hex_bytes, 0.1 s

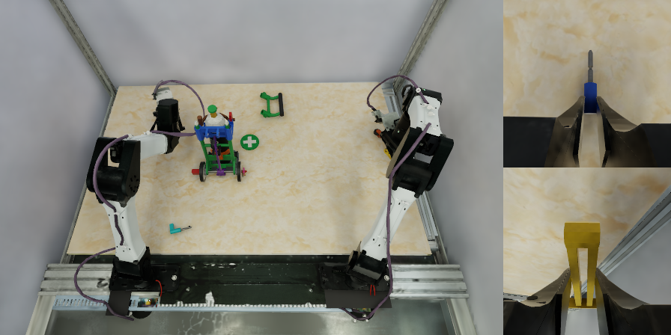R 451 890 516, 1 100 -7, 94 2 35, 24. L -329 888 704, -28 46 84, 95 2 31, 14. Camera 946, -3 87 49, 100 4 0

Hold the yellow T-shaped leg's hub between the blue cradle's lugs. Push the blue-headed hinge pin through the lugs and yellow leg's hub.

80F75F7D57F585681BE1383E7EE7C879081B876FEB
